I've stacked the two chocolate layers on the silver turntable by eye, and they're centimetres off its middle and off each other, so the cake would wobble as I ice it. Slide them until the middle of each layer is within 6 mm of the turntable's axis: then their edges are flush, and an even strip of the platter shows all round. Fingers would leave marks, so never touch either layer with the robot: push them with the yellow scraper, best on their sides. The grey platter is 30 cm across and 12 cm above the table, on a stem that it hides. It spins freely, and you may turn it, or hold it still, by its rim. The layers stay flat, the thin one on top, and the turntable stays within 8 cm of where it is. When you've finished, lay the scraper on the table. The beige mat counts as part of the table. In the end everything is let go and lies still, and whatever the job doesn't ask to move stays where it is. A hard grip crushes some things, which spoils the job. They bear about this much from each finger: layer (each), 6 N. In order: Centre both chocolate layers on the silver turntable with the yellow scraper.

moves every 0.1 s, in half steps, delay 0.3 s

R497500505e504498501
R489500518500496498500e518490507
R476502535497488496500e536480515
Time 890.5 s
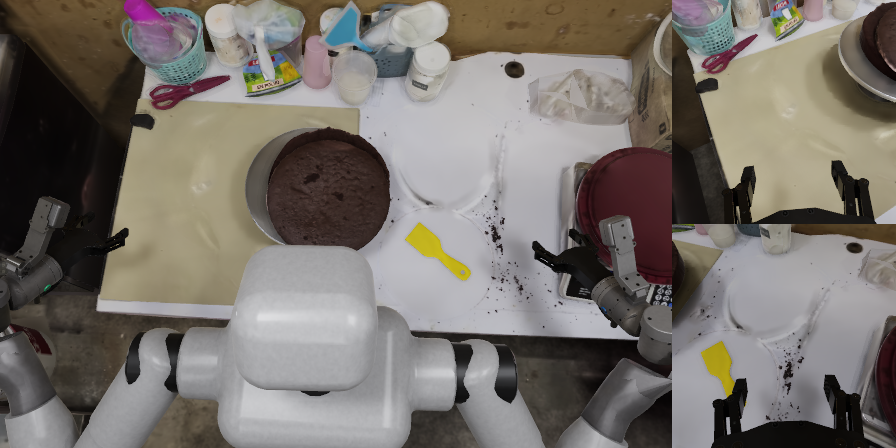C571 R611730317474559577595502531072e591721203 L396733328537559572590497456072e399722213

R464506552497484496500e554470524
R453512562495480495500e564460532
R438524568491478494500e574450544
R424534570489476494500e578442556
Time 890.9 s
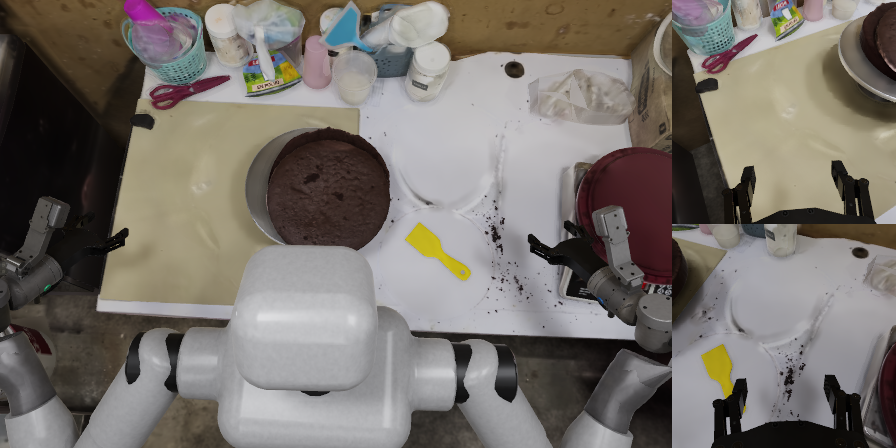C571 R608729322472559576594500535072e596718205 L396733328537559572590497456072e399722213

R413548566485474495500e579434568
R407564555482474493500e575430581
R404580542478476490500e567426591
R405594523473478489500e557426603
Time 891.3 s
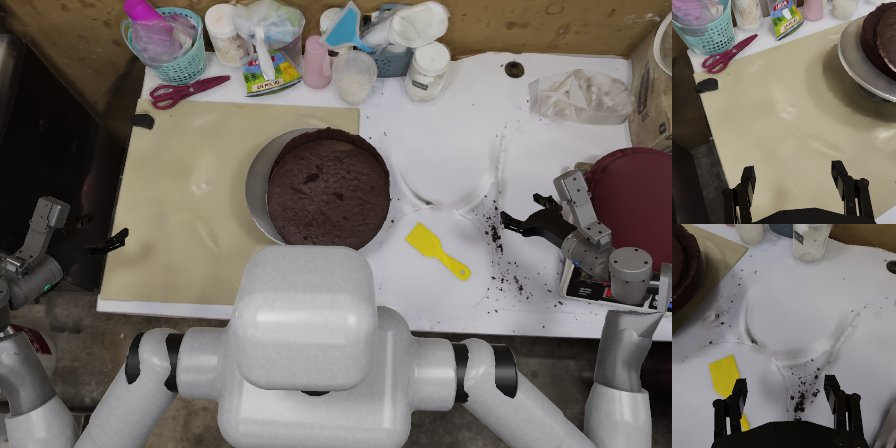C571 R593735338463565566587499550072e612706217 L396733328537559572590497456072e399722213

R411604506471480486500e547428611
R422612489470482482500e533430614
R437614472469484480500e519436615
R455610460471486477500e508442611
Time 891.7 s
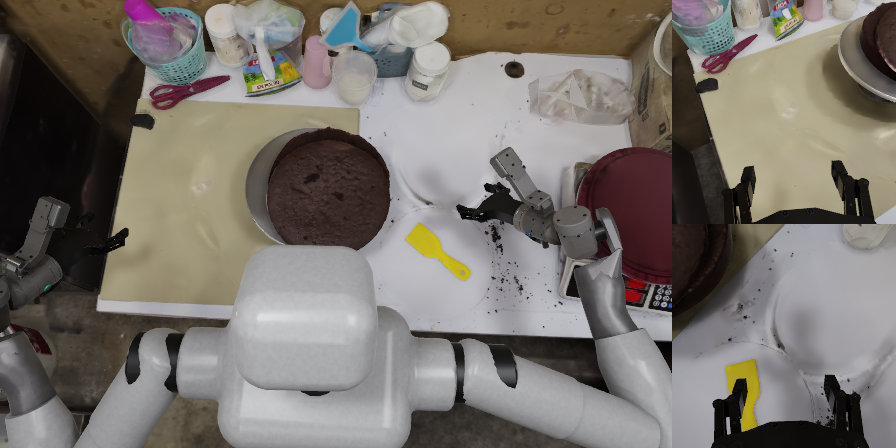C571 R577749345459576551579501561072e623694233 L396733328537559572590497456072e399722213

R470606451473486475500e497452605
R486594450476488474500e489458596
R499574455481490477500e484464583
R506558460484492481500e485474566
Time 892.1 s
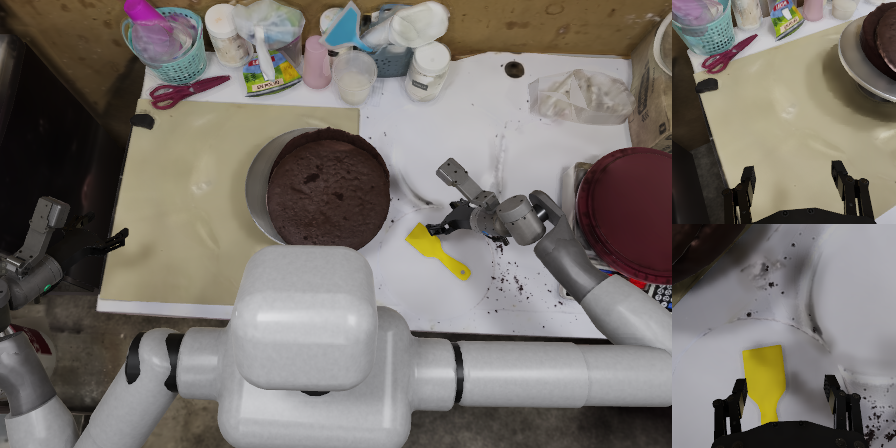C571 R566771340468589531573503568072e626682255 L396733328537559572590497456072e399722213

R510542469489494484500e485482548
R506526480494496489500e492490530
R504514489e496496513
R501506496
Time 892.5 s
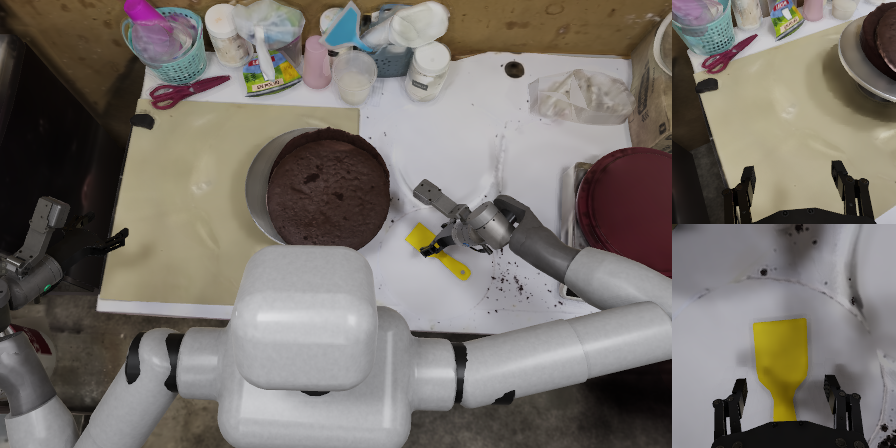C571 R565784332480596518569501572072e624675271 L396733328537559572590497456072e399722213

R501502496
hold
hold
hold
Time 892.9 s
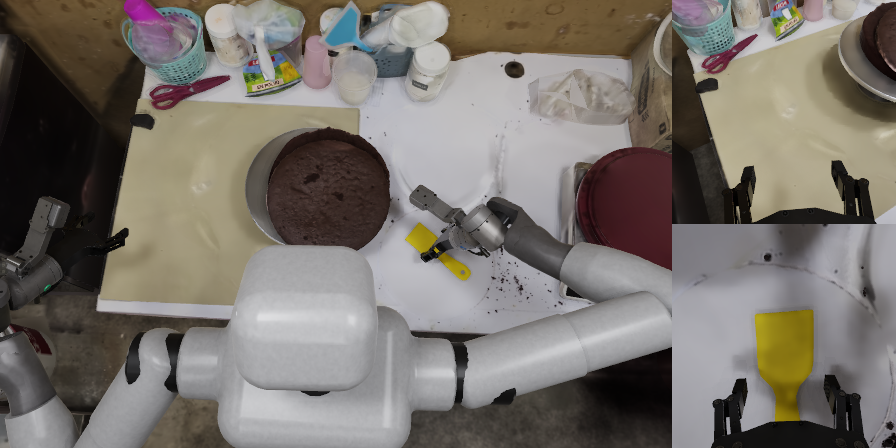C571 R566787330483597516568500573072e623674275 L396733328537559572590497456072e399722213

hold
R498508502497500496500
R499518504495500493500
R499522506492498491500
R501524504492498491500
R501518504495498495500
R500516500e498514509
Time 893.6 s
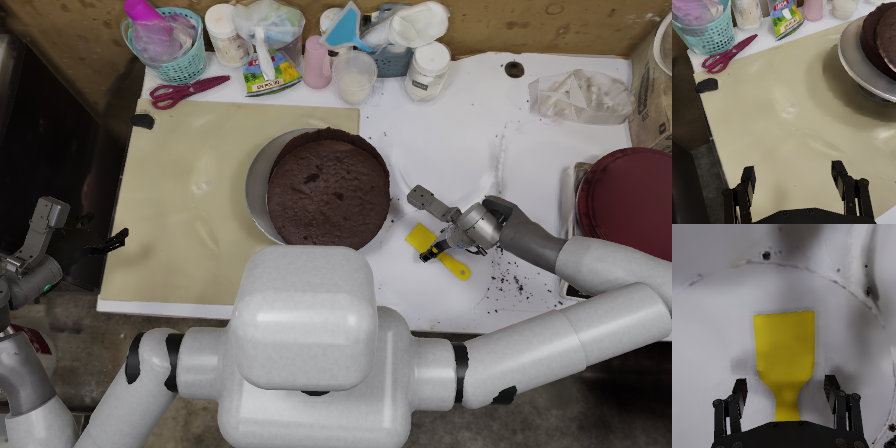C571 R566789330486598514568500573072e621674278 L396733328537559572590497456072e399722213

R498512500e502516500
R500510498
R502508500
R500508502
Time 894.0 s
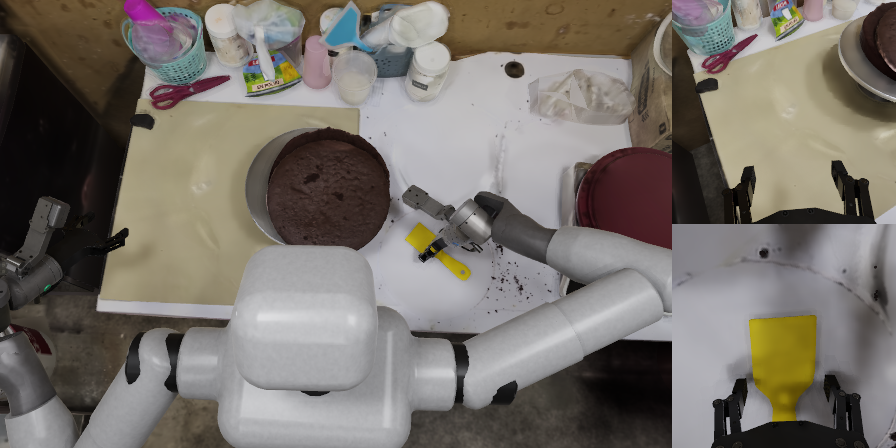C571 R565793331489599510568500574072e619675283 L396733328537559572590497456072e399722213

R500506502500500500460
R498504502500500500460
R502502502502500500460
R502502502502500500460
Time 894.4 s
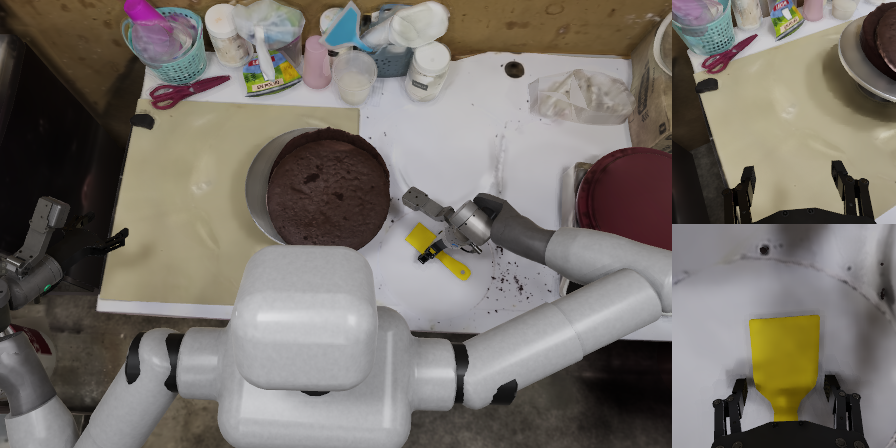C571 R566794330489599510568500574067e619676284 L396733328537559572590497456072e399722213

R504498501510500510460
R504494499518500521460
R505496493522504526490
R499496494522502526490
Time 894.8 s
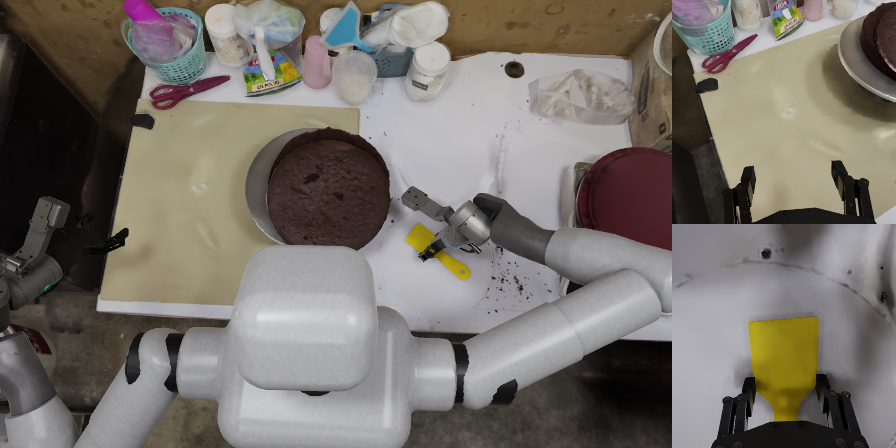C571 R565793331487598512567500574057e620676282 L396733328537559572590497456072e399722213

R499498494522502526490
R501496496522502526490
R503498493522502526490
R505502493522502526490
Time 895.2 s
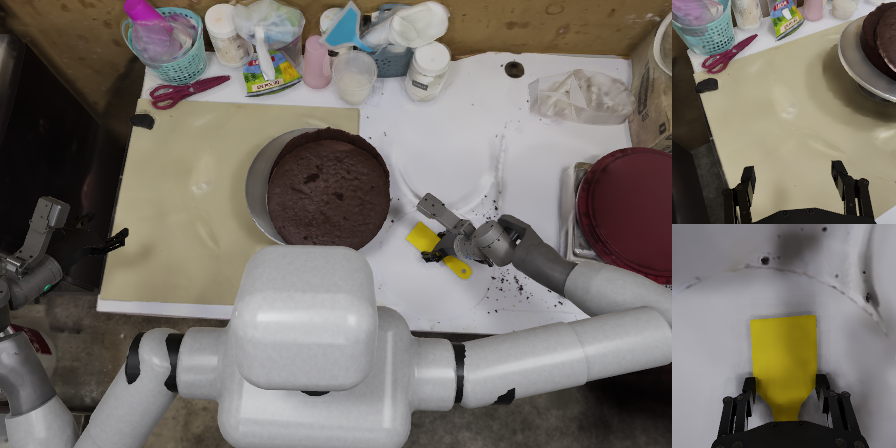C571 R566793331471592528567499574056e625680266 L396733328537559572590497456072e399722213

R507504493522502526490
R508504490521502524490
R506500491511500514490
R506496491
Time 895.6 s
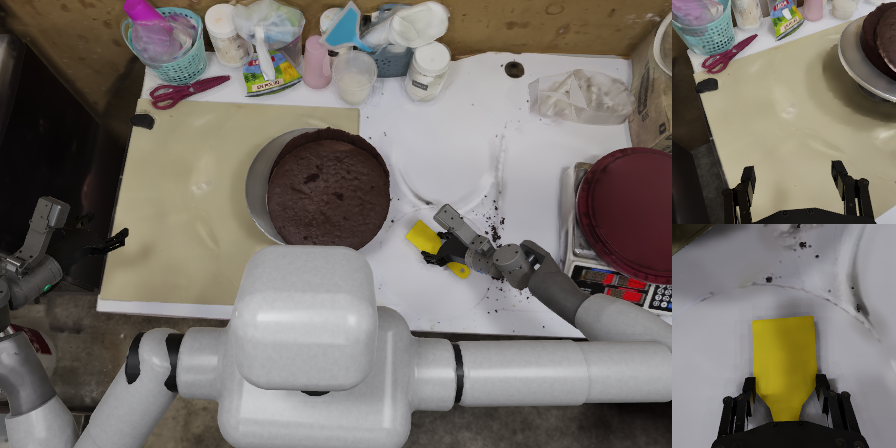C571 R565791332454578543567499574056e627684254 L396733328537559572590497456072e399722213

R502480500
R499468504
R497476507e495524454
R497488507e497518474
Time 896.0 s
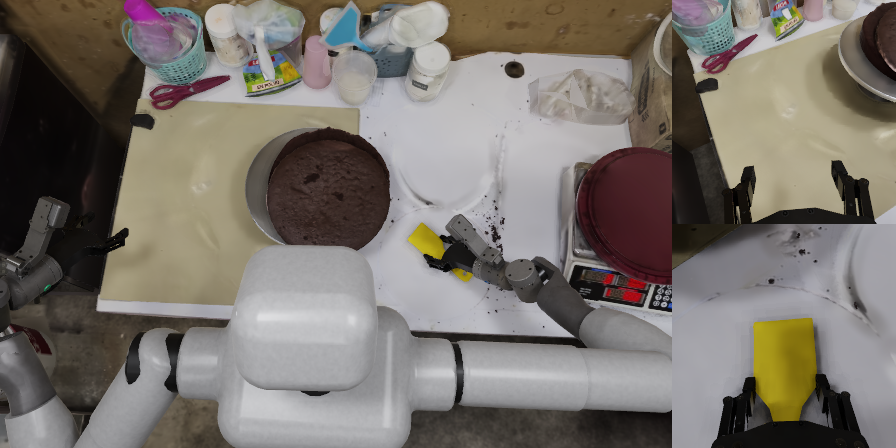C571 R567791330448571547568500574056e627685249 L396733328537559572590497456072e399722213

R496492509
R497494505
R496498501
R496498501
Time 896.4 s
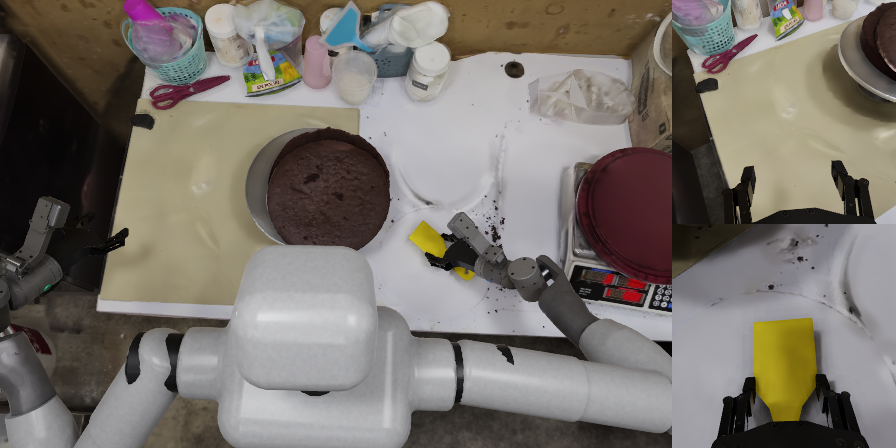C571 R567788330448571548568500574056e626688243 L396733328537559572590497456072e399722213

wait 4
R504494507500496498490e501498504
R511482524503486493490e503488524
R520466549506470489490e506476552
R515452564505456487490e503468577
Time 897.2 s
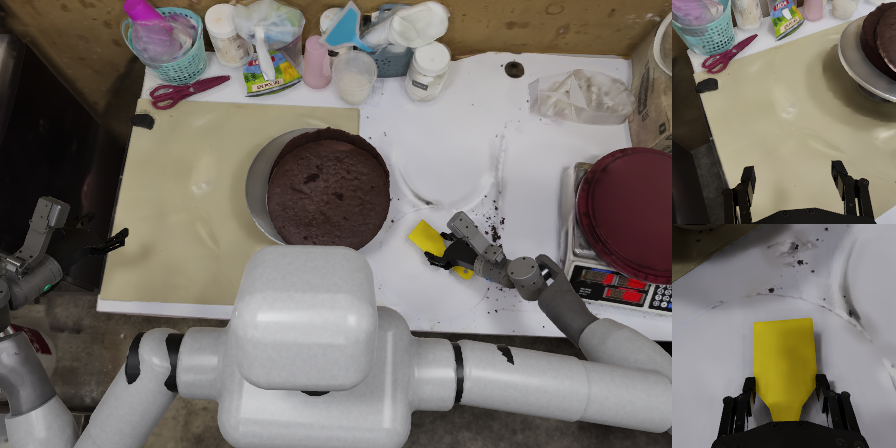C571 R566787330448571547567500574056e626687244 L396733328537559572590497456072e399722213

R501436577505450487490e499468594
R484424585507446486490e492472602
R468416582508446488490e485478599
R454424566505452493490e481488589
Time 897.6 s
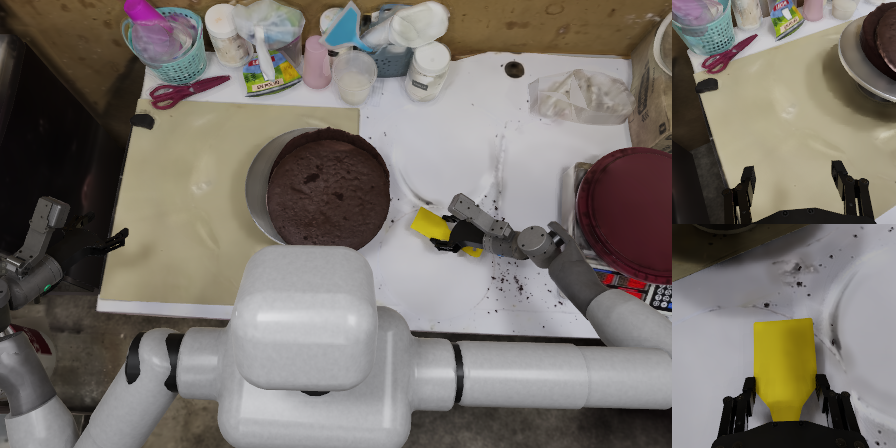C571 R567779339442573536547495588056e626683254 L396733328537559572590497456072e399722213

R455440548503464495490e482494571
R469464529504478497490e486498544
R488486511502492500490e493500518
hold
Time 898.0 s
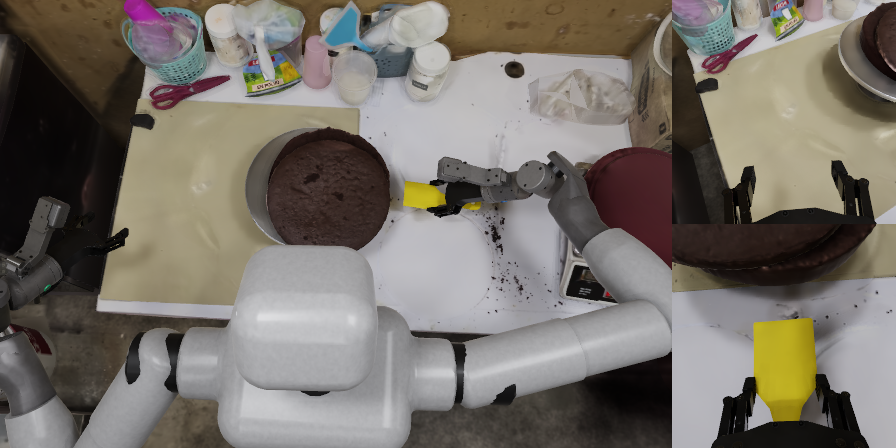C571 R560764353437576517513489599056e624679272 L396733328537559572590497456072e399722213

R504502499
R504502501
R504502501
hold
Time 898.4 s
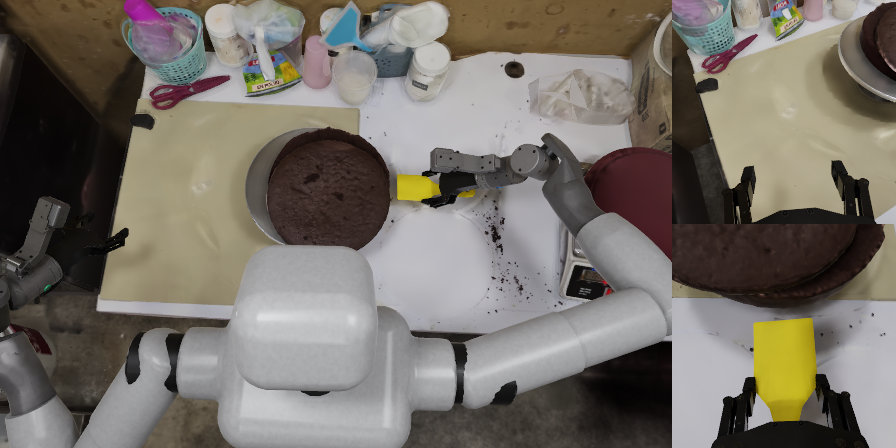C571 R557760356436576514506488599056e623679277 L396733328537559572590497456072e399722213

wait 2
R489502498
R479502498
R481500498
R484500499e494482511
R480500502e493478516
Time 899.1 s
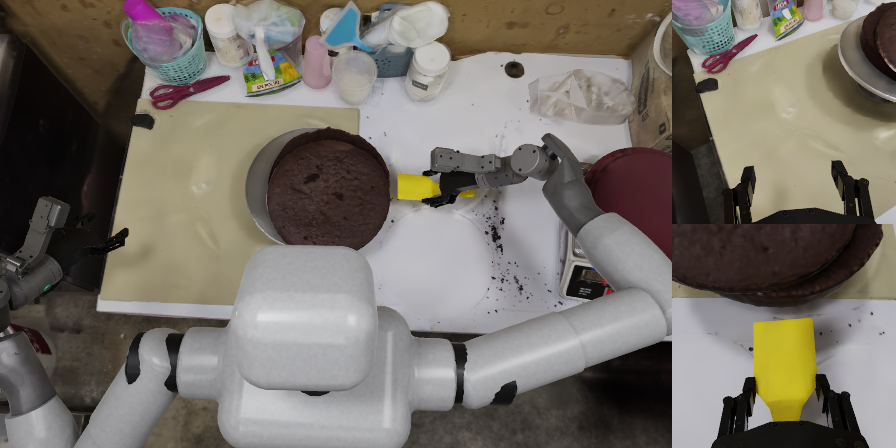C571 R556761356436576514507488599056e622678277 L396733328537559572590497456072e399722213

R484498501
R484498501
R484498503
R482498502
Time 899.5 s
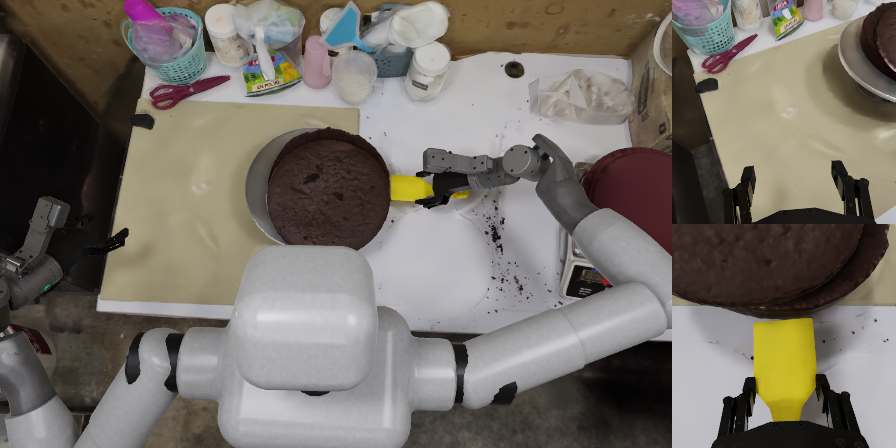C571 R553761356436576513507488599056e621677279 L396733328537559572590497456072e399722213

R486498501
R486498501
R484496501e494488509
R482496500e494486511
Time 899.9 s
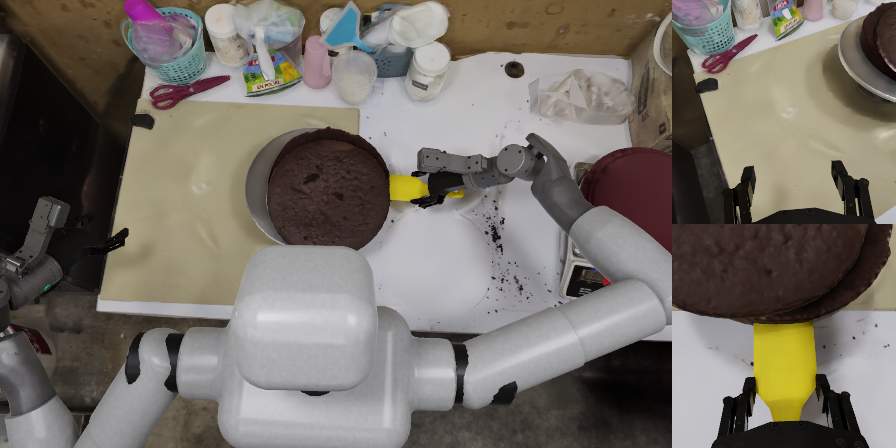C571 R551761356437576514507488599056e621676280 L396733328537559572590497456072e399722213

R484496499
R484496499
R486496501
R488496500
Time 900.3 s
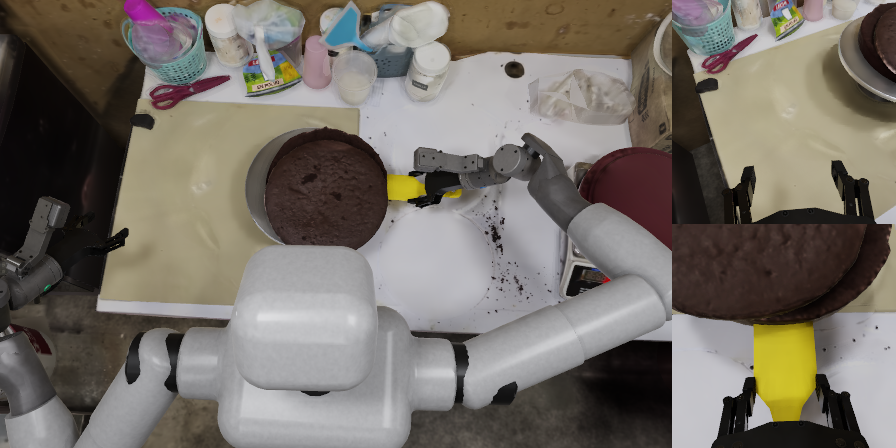C571 R549761356437576514507488599056e620675282 L396733328537559572590497456072e399722213

R488496500
R486496501
R485496499
R485496499
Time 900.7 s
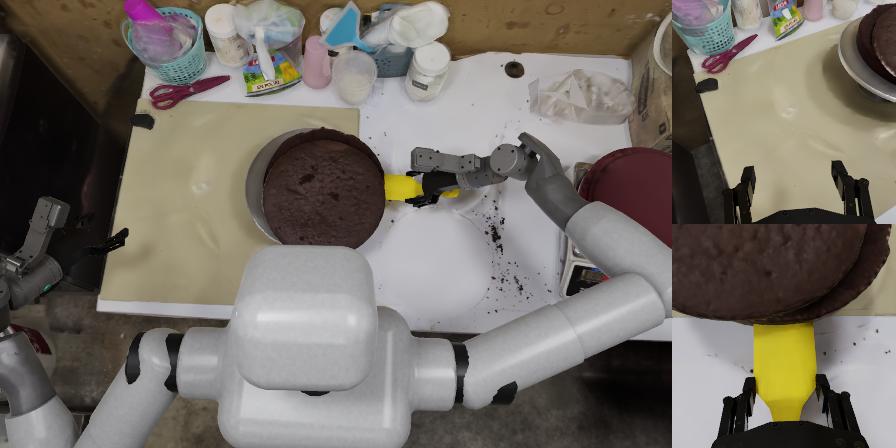C571 R548761356437576514507488599056e620674282 L396733328537559572590497456072e399722213

R485496499
R485496499
R485496499
R488496500
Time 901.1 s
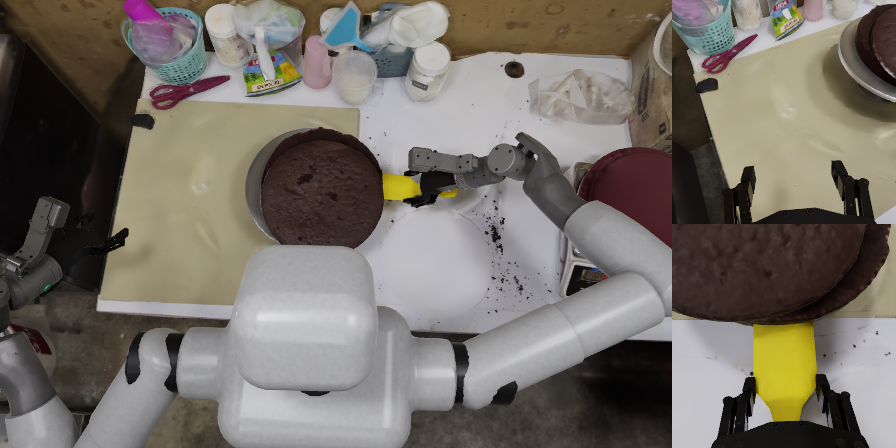C571 R547761356437576514507488599056e620674283 L396733328537559572590497456072e399722213

R488496500
R488496500
R486496501
R487498498
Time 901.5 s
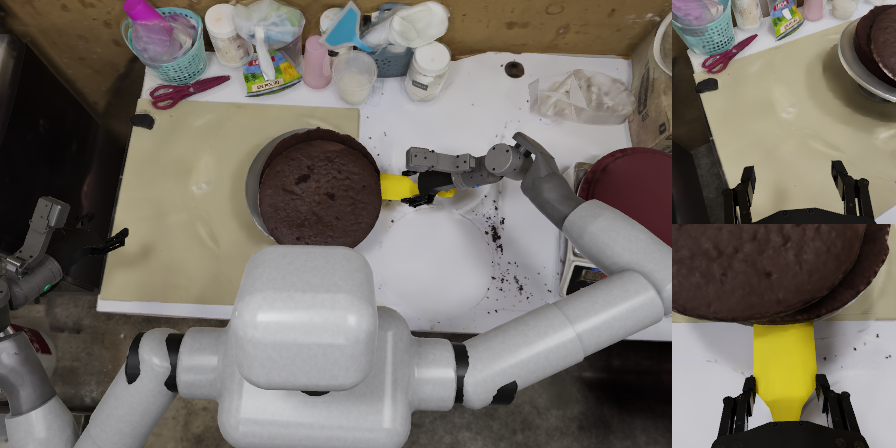C571 R545761356437576514507488599056e619674283 L396733328537559572590497456072e399722213

R489498498
R491496498
R493496497
R494496499
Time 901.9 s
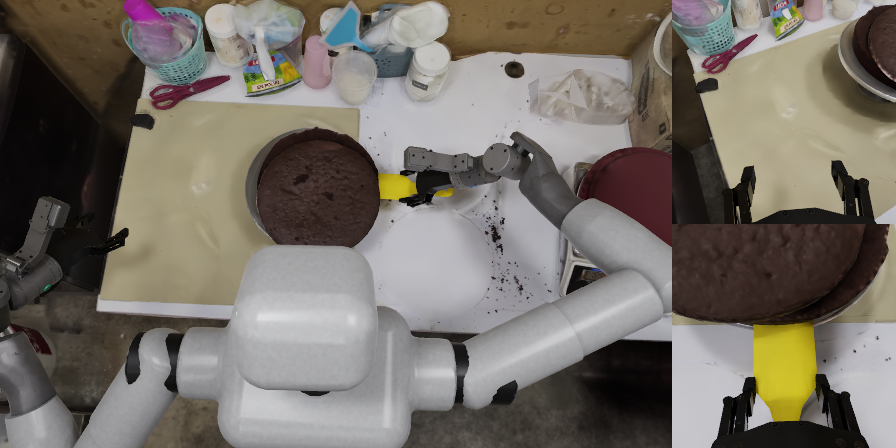C571 R545761357437576514507488599056e619674284 L396733328537559572590497456072e399722213

R496498501
R496498501
hold
hold
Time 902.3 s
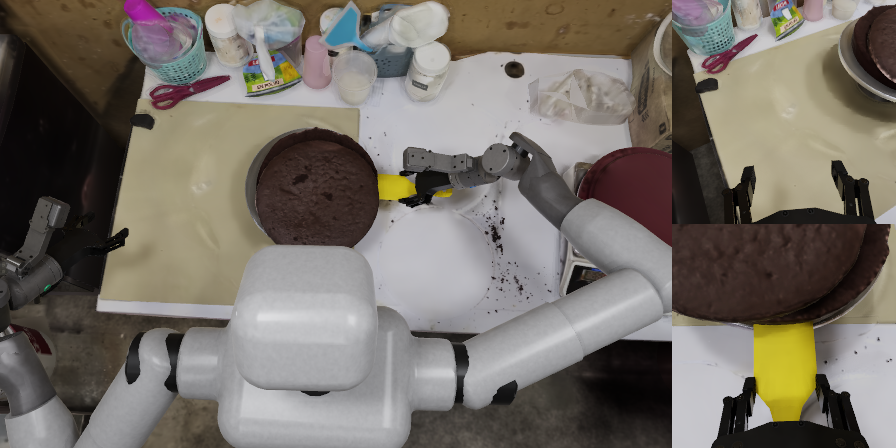C571 R544761356437576514507488599056e619674284 L396733328537559572590497456072e399722213

R496498499500506500490
R495498495500510500490
R496498493500510500490
R497500495500510500490
R499500496500508498490
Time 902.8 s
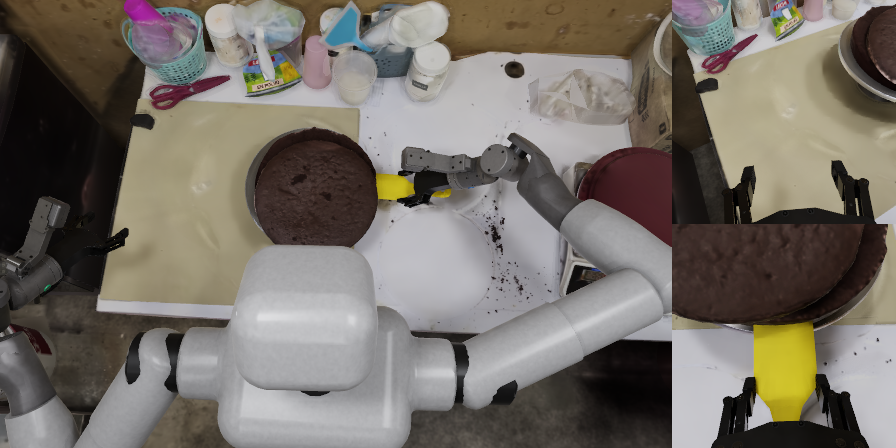C571 R543761356437576516510488599056e619674283 L396733328537559572590497456072e399722213

R499500496500508498490
R499500496500510500490
R499502494500510500490
R501502494500510500490
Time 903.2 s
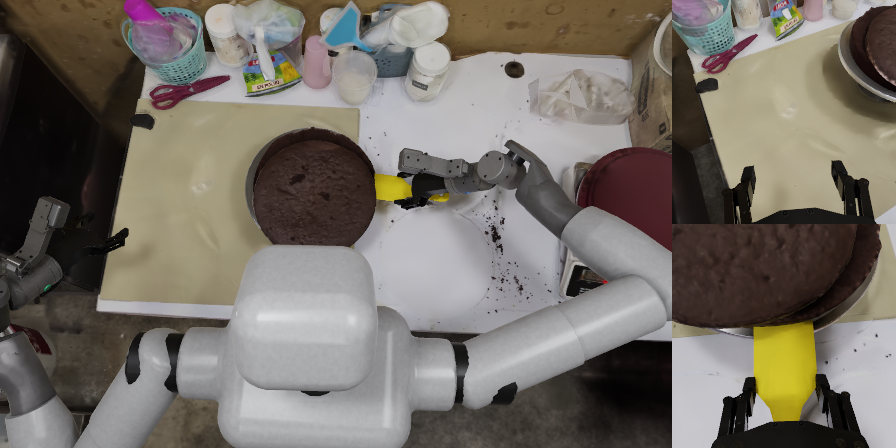C571 R542761355439576520516488598056e621674281 L396733328537559572590497456072e399722213

R501502494500510500490
R501502496500506500490
R500500498
R498500500
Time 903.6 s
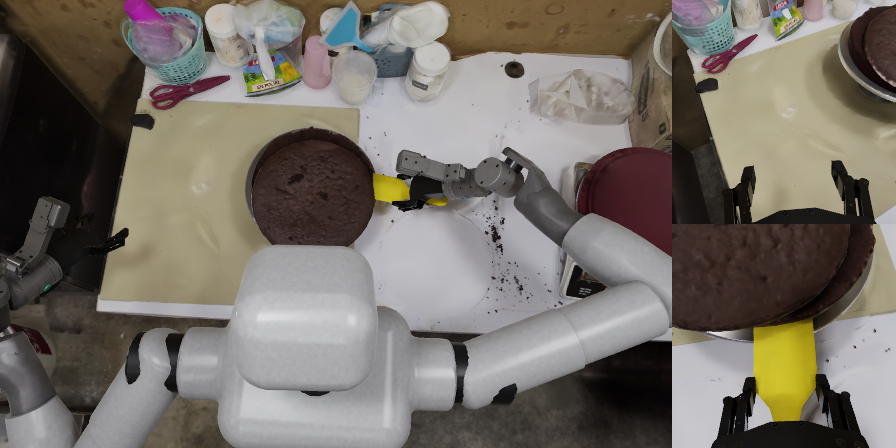C571 R541761354439576523522488597056e621675279 L396733328537559572590497456072e399722213

R496502503
R496502503
hold
hold
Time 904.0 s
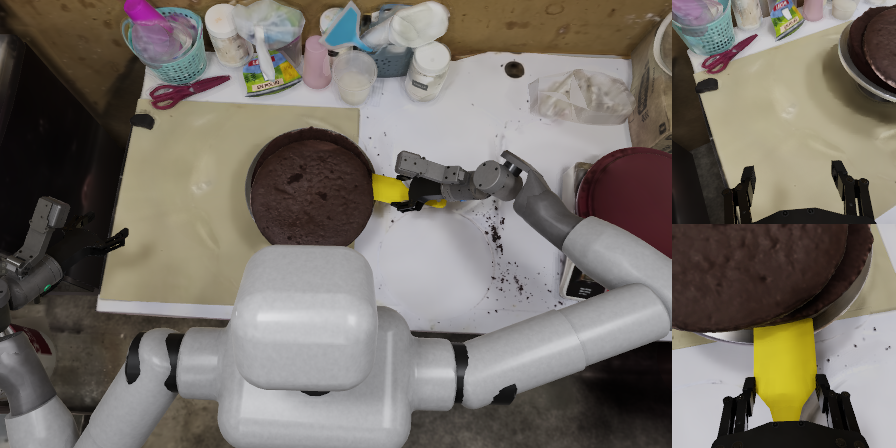C571 R541761354440576524523488596056e622675278 L396733328537559572590497456072e399722213

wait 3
R524500495e505500485
R561498488e516504456
R573498485e518506447
R544498495e510504467
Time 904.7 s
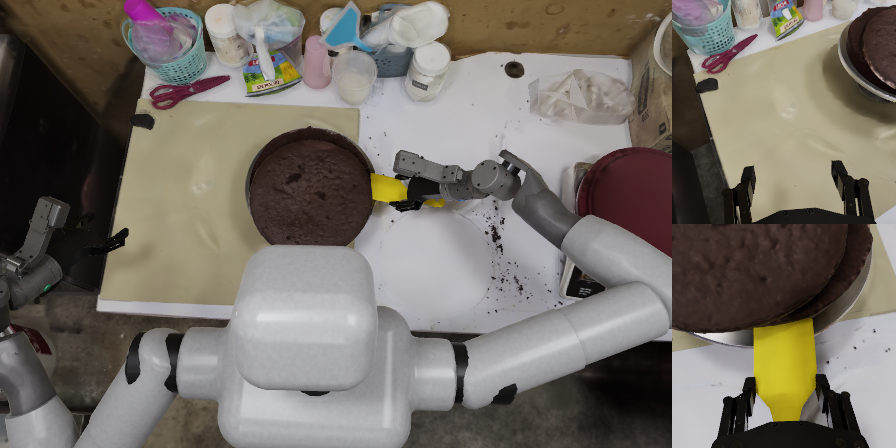C571 R540761354440576524523488597056e622675278 L396733328537559572590497456072e399722213

R514498499
R506500501
R504500501
R504500501
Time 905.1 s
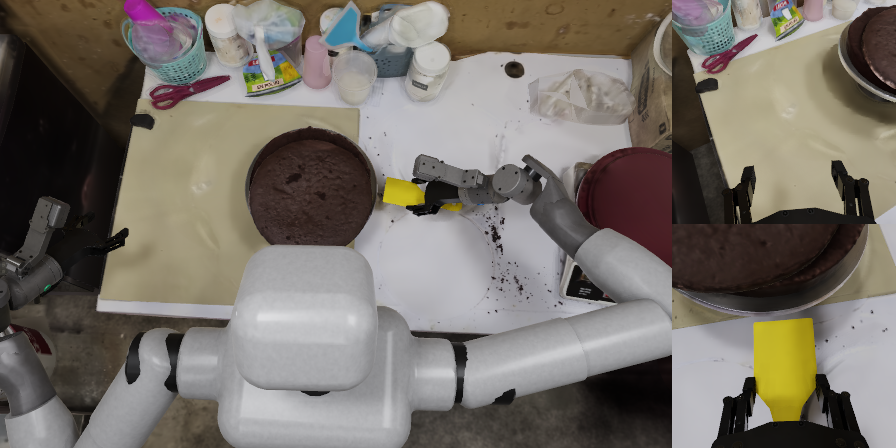C571 R549760352440576524523488596056e624676271 L396733328537559572590497456072e399722213

R504500501
R504500501
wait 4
R503500504504500497490e500498498
R511500512513496493490e501496496
R517498523527492491490e502492491
R520494529538486488490e501488485
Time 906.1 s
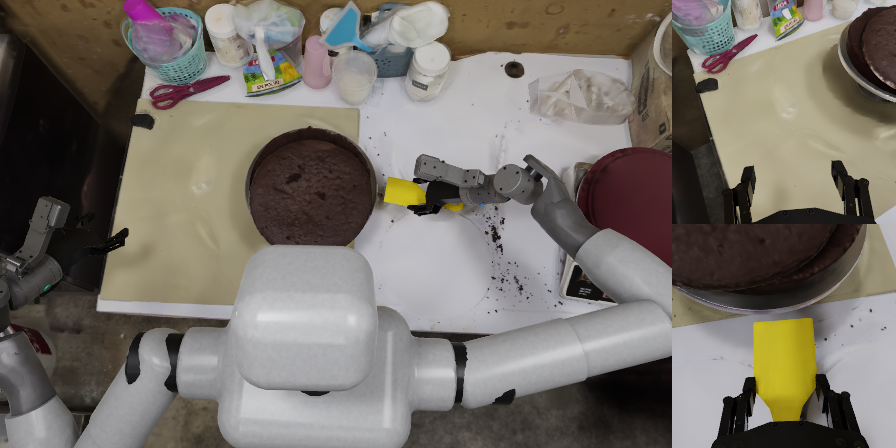C571 R550760352440576525523487596056e624675271 L396733328537559572590497456072e399722213

R518484527547480489490e502484481
R508474521551474490490e502484477
R495464505552470494490e503484475
R479458486551464500490e502486471
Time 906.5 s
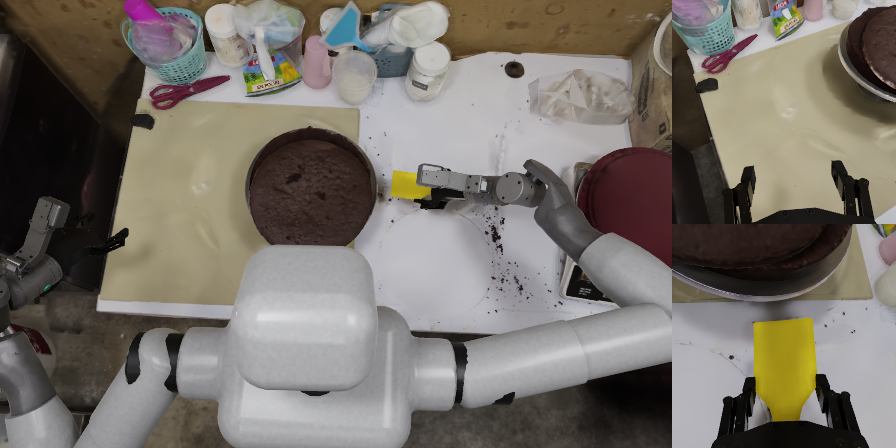C571 R554760357443574537514464592056e624674269 L396733328537559572590497456072e399722213

R464456464546460505490e502490471
R456458442540458508490e502492471
R450458424533458514490e502494471
R452462414524460516490e503498473
